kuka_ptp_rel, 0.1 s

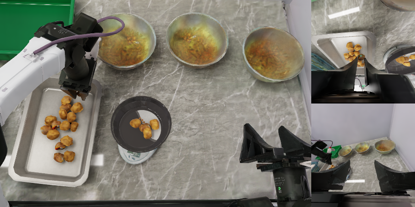R joints 7 0 32 -30 6 15, 175 -290 278, 100 2 4, 3 -97 -26, 82. L joints -28 114 94 -63 -2 -15, 332 131 88, 11 -1 -99, -21 -98 -1, 20. Camera 3 -10 848, 37 -8 -93, -2 -100 8

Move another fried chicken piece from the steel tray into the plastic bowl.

L: PTP_REL {A1 -4.19, A2 -0.83, A3 -0.07, A4 1.10, A5 0.04, A6 0.97}
L: GRIP(17.7)
